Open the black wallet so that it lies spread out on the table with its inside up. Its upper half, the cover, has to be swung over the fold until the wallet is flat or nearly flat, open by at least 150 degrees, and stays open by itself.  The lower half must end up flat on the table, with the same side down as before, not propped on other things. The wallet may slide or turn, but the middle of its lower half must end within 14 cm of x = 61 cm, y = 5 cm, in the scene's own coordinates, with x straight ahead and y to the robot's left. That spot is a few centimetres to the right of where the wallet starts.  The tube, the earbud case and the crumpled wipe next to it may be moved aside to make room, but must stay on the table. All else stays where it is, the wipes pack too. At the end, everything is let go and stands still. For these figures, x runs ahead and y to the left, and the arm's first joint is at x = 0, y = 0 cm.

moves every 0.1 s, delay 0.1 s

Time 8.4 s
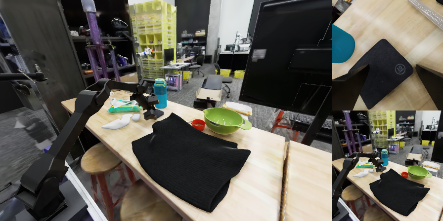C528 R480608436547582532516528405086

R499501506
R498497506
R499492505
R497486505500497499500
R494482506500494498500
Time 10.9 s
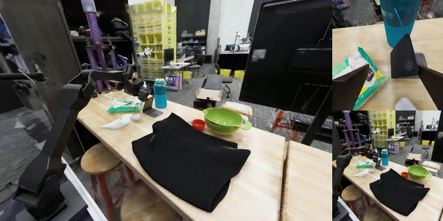C528 R459585452538571559576512436086

R499501504500498499500
R500502505500497498500
R500501505500497498500
R499502505
R499502504500498499500
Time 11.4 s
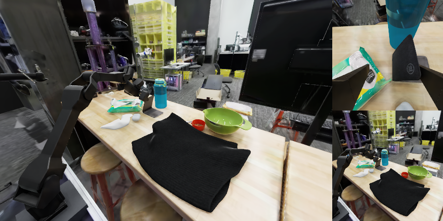C528 R459586454537570560579510439086

R500501504501497499500
R500502504500497499500
R500502503
hold
hold
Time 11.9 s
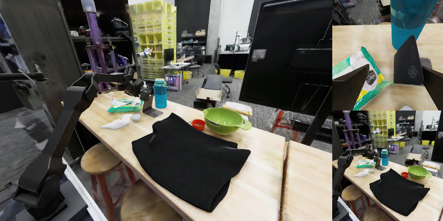C528 R459587455536570562581510442086

hold
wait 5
R500499500499499498460
R502500500498499497460
R503499501498499496460
R502499501498499496460
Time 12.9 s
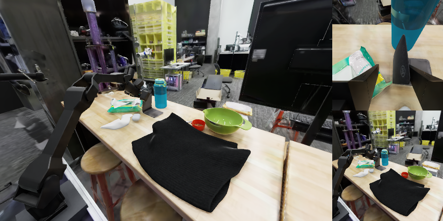C528 R459587455537570561582506443029

R503499501498499497471
R502499501497499497484
hold
hold
hold
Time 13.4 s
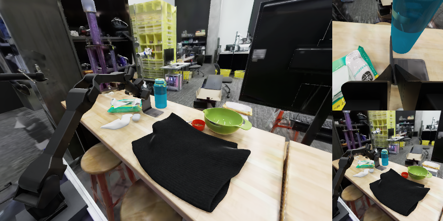C528 R460587456539570559583501444004

hold
R500496499
R500491499
R500493500
R500495500
hold
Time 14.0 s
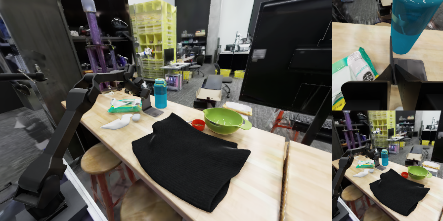C528 R460585456539570559583501444004

hold
R504500500500498500497
R515502497499494500497
R528504493498489501497
R538503489498484501497
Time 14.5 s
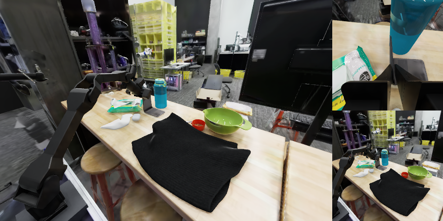C528 R467586454532572562588501453004

R542502485499482500497
R543500482500481499497
R539499481502482499497
R532497483503486498497
R518498489502491499497
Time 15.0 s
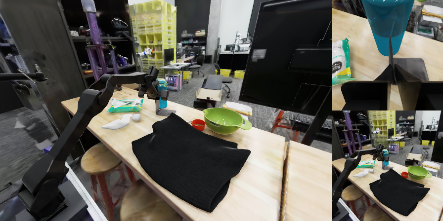C528 R486586445514571569597503477004

R505497497501496499497
hold
hold
hold
hold
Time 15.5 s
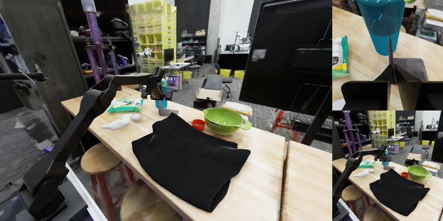C528 R487586445512570570598503481004

hold
R501503500501499501539
R504507498501499501539
R497506500502498501531
R489505502501497501509
R484502504501496500500
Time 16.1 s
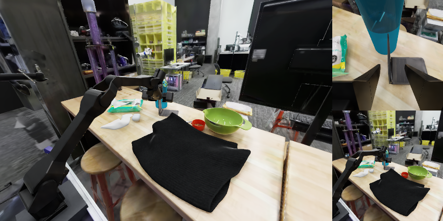C528 R486588445509569572598505483042

R488501503501497500500
R490503502501497500500
R488504503501497501500
R486505503501497501500
R488505503501497500500
